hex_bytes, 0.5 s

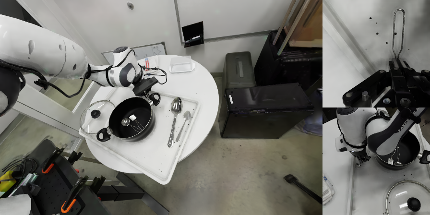R -252 587 517, 0 100 2, -86 1 -52, 5. Camera 604, -22 80 56, 97 26 0

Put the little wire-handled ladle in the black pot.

7A08074F57F9807800FF7
